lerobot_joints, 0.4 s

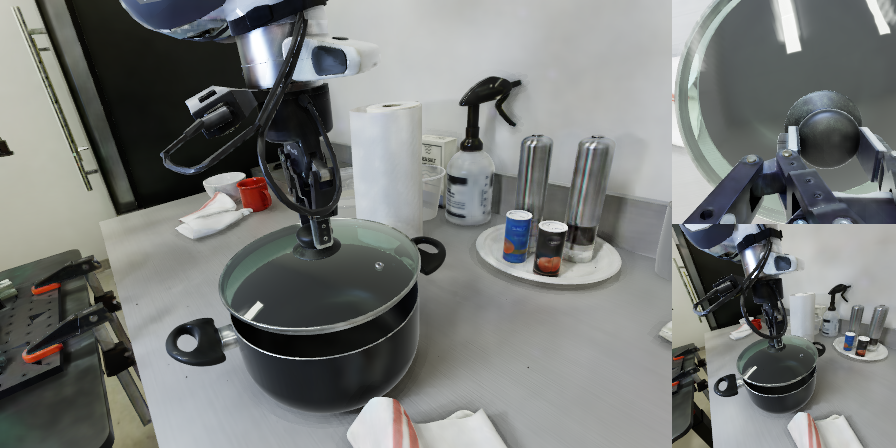R joints -20 16 -17 -124 9 141 -29, 455 -339 191, 1 1 -100, 25 97 1, 45. Camera 260 -671 372, 51 75 -42, 79 -60 -11
{"j1.pos": -20.0, "j2.pos": 16.3, "j3.pos": -17.4, "j4.pos": -124.1, "j5.pos": 8.6, "j6.pos": 141.4, "j7.pos": -28.9, "grip.pos": 51}

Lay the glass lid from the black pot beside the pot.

{"j1.pos": -19.0, "j2.pos": 14.5, "j3.pos": -18.3, "j4.pos": -123.7, "j5.pos": 7.0, "j6.pos": 139.0, "j7.pos": -26.7, "grip.pos": 6}
